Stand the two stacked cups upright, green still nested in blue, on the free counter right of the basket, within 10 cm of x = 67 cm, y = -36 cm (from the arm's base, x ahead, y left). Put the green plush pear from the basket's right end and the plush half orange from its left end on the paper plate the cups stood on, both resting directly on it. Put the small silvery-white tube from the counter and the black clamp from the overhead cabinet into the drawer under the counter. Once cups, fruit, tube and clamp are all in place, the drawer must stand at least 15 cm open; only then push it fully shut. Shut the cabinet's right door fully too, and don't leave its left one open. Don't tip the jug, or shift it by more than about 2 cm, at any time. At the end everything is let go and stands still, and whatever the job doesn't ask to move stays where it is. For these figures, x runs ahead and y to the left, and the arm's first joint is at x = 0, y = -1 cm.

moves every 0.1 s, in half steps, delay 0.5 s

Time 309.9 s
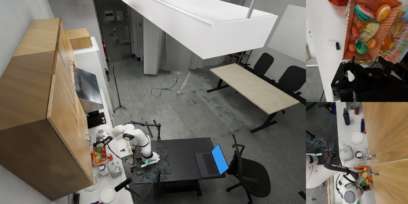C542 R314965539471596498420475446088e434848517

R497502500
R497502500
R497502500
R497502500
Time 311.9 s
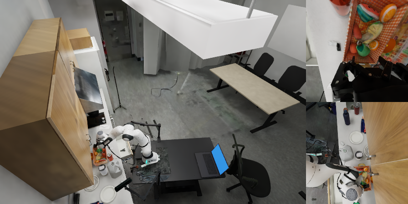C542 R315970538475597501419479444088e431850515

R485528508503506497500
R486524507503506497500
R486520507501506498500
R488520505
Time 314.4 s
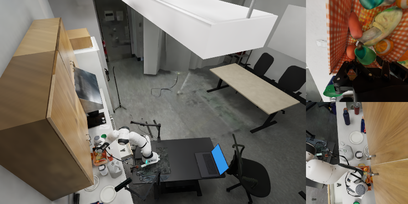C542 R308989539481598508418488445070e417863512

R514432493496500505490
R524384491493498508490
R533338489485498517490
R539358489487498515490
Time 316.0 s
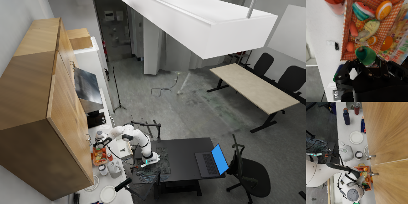C542 R313967538473596500419477447062e432849515

R496506502
R493506502
R493504502
R493504502
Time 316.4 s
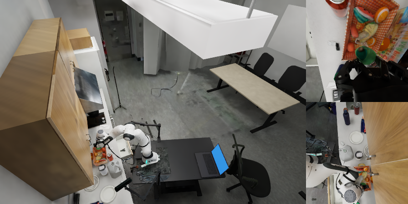C542 R315964537471596498420475446062e434847516

R493504502
R493504502
R493504502
R493504502
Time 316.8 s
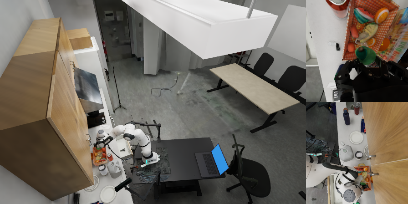C542 R315964537471596498420474446062e435847516

R493502502
R493500502
R494500500
R496498502
R499500502
hold
R520470480
R537438461500502497490
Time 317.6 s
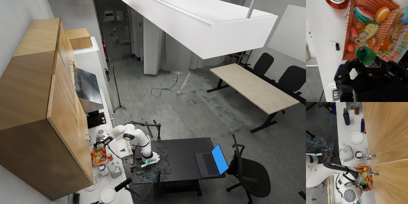C542 R314964537471596498420474446062e434847516

R548428436
R563426417497502495490
R572436409497502495490
R577448413498502493490
R577456416498502493490
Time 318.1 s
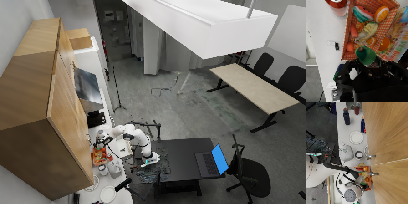C542 R314964537470595498420474446061e435847516

R575460417498502493490
R575460417500502494490
R574460416500502494490
R574462416500502494490
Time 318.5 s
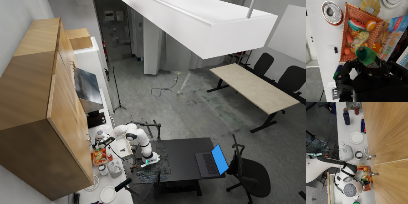C542 R316954525470595497420473447061e442843514

R574462413498502493490
R572464415498502493490
R571464416500504494490
R570468418500504494490
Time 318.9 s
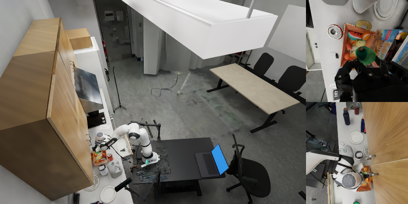C542 R322948512471596496419473447061e449840513

R570470418500504494490
R570472420500502494490
R570474420500502494490
R567476421500502494490
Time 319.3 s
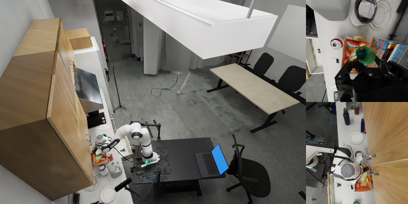C542 R327943498472596494419473448061e455838513

R567480421501504493490
R566484422501504493490
R564490421501504493490
R563492422500504494490
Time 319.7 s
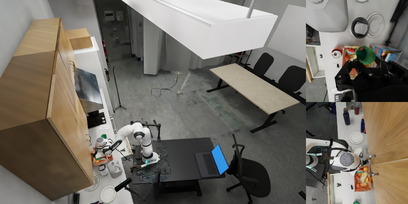C542 R333939484474596492418473450061e459837512

R560498422500504494490
R557504423500504494490
R557508423501504493490
R555518423501504493490
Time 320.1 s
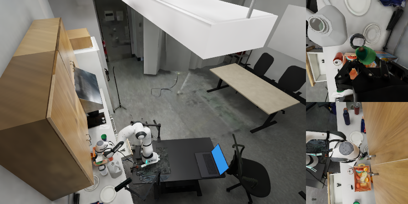C542 R339936470476597490417474451061e462836511

R552526423499504492490
R547534422499504492490
R543542421498504493490
R537544418498504493490
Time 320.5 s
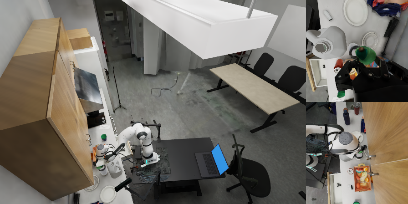C542 R345936457477597488416474452061e463836509

R531546416497504495490
R529548416497506495490
R526552416495506496490
R526554416495506496490
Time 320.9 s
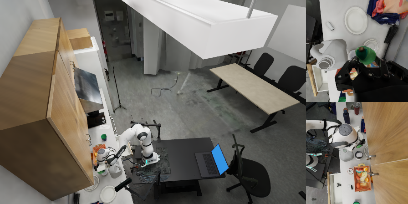C542 R351939444480597487415476453061e463836507

R524558418497504495490
R523560416497504495490
R522560418497506495490
R520564419497506495490
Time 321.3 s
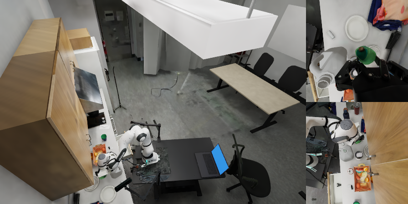C542 R356946433483598486414478454061e459838503

R519568424497506495490
R518570425498506493490
R517574429498506490490
R514578432498508490490
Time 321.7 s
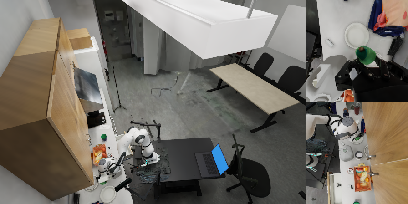C542 R360954421485598485413480455061e454840497

R511580435498508490490
R509588447499508489490
R506586457499508489490
R503580466499506489490
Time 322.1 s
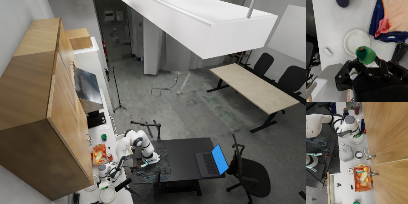C542 R363964411488598483411482457061e448845491

R501566472499506492490
R501542477500504494490
R502532480
R503526484
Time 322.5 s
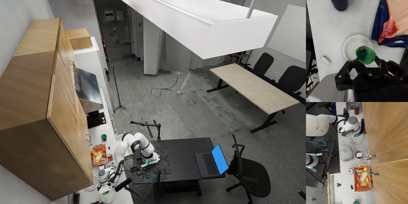C542 R365976403494598483409487460061e441850485

R505524486
R505524488
R506522490
R506520490
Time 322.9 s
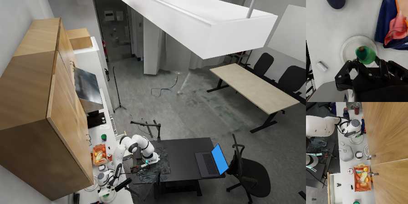C542 R365986400498599483408492462061e435856480

R506520490
R506518490
R506514490
R508512491
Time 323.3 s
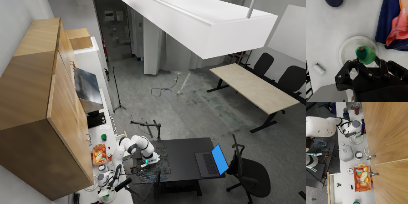C542 R365990400498599483408492462061e434859479

R509512492
R508512494
R508512494
R510512495
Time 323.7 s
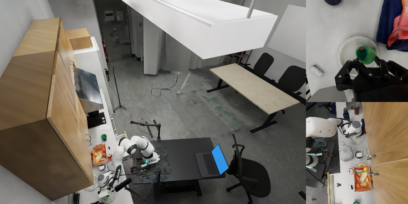C542 R365992399498599483408492462061e433860478

R508512497
R507512501
R507512501
R506512502
R506512502501502498528
R506510502501502498528
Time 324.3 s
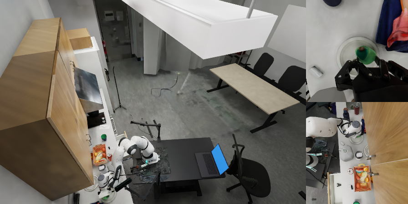C542 R365992398498598482408491462061e433860478

R506510502501502498528
R504506501502502501520
R500488500502500501511
R497474503
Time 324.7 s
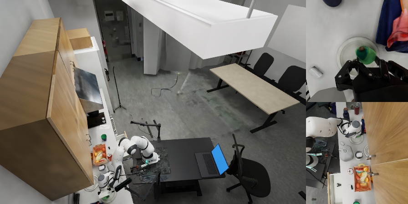C542 R365992398498598482408491462061e433860477

R498428509
R500386518
R497350543496490507500
R497330567492480515500
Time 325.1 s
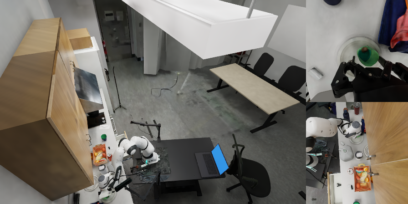C542 R366995398499599483408492462088e432861477

R506370569495480512500
R509390599499478510500
R506406614502476510500
R498408629502472510500
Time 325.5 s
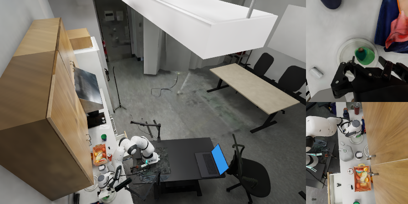C542 R364989397497598482408490462089e434859478

R492404639504472511500
R489402645504470511500
R492402645506470511500
R497416633506472508500
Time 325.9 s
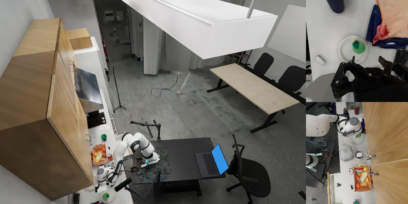C542 R360970403490597477412481456089e442849487

R499428622508476507500
R501440610506476505500
R501452608508478507500
R500458606509478505500
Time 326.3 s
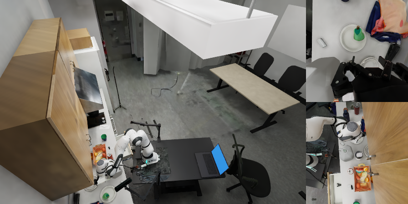C542 R354957419486596476419475446089e448843496

R498462608509478505500
R497468609507478504500
R496476611506480505500
R496482611506480505500
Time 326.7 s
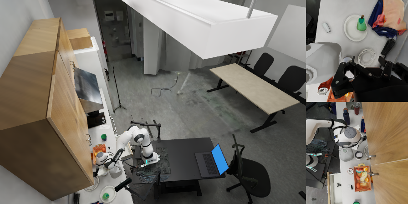C542 R349947435484596476427472438089e455839503

R494496609506480505500
R494506607506480505500
R491512604506480505500
R486522597508480507500
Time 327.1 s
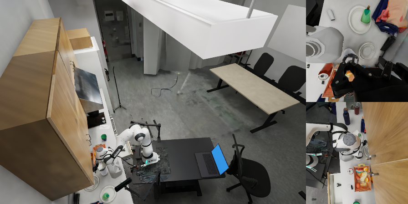C542 R344943448482596478434471431089e458838506

R480532592506482508500
R474540587505482507500
R468552581505482507500
R463556579503482505500
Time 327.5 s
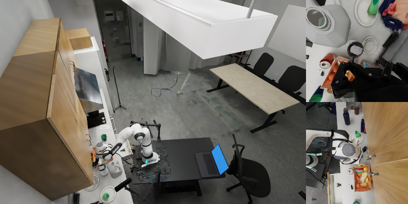C542 R339943463480596478440471426089e458837509

R458558575503482505500
R452558570503482505500
R445556566505482504500
R444554560503484503500
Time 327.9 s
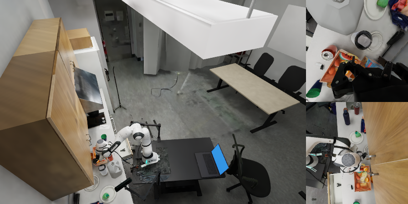C542 R335947475479596479446471421089e456838510

R455540545503486503500
R459534538500488503500
R464526532500488503500
R468522530500488503500
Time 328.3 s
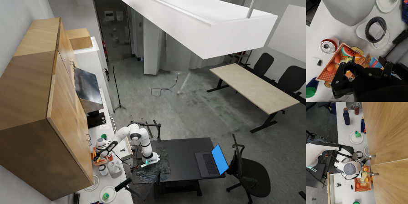C542 R330956486478595479452471417089e448840510

R471518527500490503500
R476516524500490503500
R479512521500492503500
R481510518500492503500
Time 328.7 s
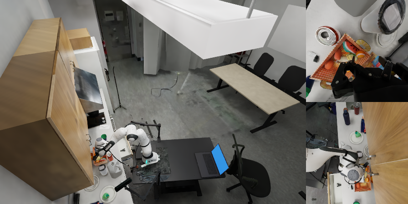C542 R324963492479595479457472415089e441844510

R483508517499492502500
R484506515499492502500
R485506517499492502500
R489504512499494502500
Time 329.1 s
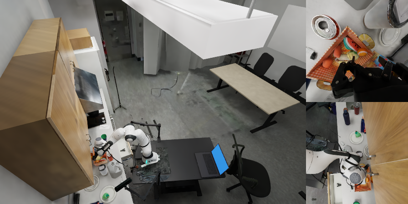C542 R320967495479595479459472413089e436847510

R493500508
R496496505
R499494504
R499492504
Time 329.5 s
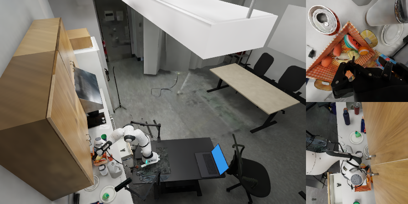C542 R318969497479595479461472412089e434848511

R500494506
R502496504
R504496501
R504496498
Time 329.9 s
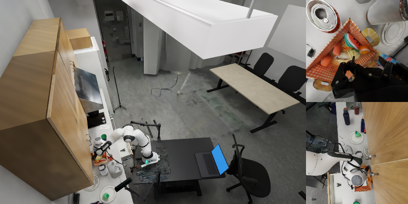C542 R317970498479595479461472412089e433849511

R504498498
R504498498
R504498498
R504498498
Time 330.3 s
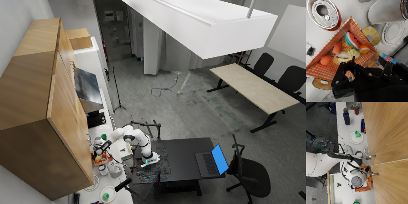C542 R317969499479595478463471412089e432849512

R504498498
R503498500
R503498500
R503496500
R503496500
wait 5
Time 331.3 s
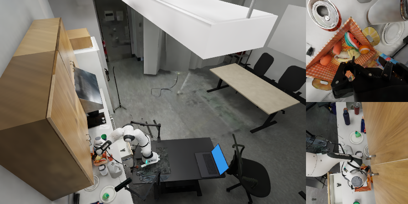C542 R317969498479595477463471412089e433849512

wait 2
R502528491502500489475
R503550484503498479475
R498554485503498479479
R484560488505498483489
R475562492505500488500
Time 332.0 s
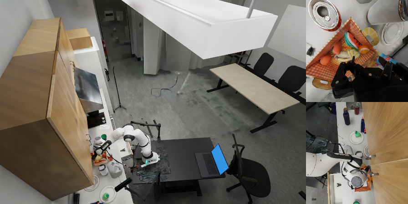C542 R317969498479595477463471412089e433849512

R476560494505500491500
R476554494507500492500
R477546496505500494500
R479540497507500495500
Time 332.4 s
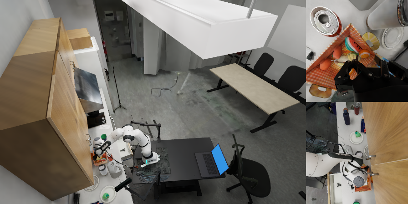C542 R320973496487596476462473412064e431850512

R481536497507500495500
R483536495507500495500
R483534495505500494500
R483532495505500494500
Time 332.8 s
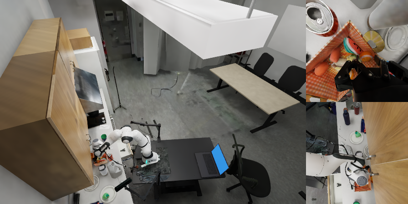C542 R319979495492597475461474411064e426854511

R483528498505500497500
R484524500505500497500
R484520500507500498500
R486516501506500500500
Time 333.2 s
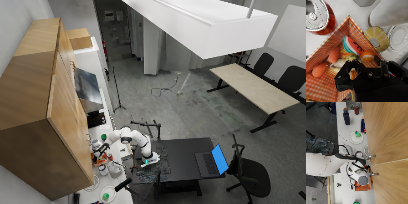C542 R319982494493597476461475411064e424856510

R487516499
R487516499
R487514499
R489512501
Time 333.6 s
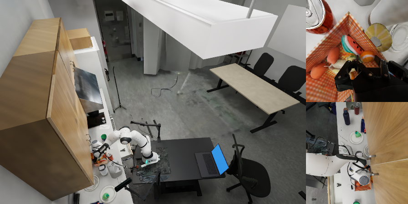C542 R318984494495597476461476411064e422857510

R492508501
R496504502
hold
hold
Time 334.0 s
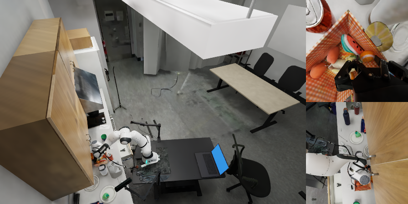C542 R318985494495597477461477411064e422858510

hold
hold
hold
hold
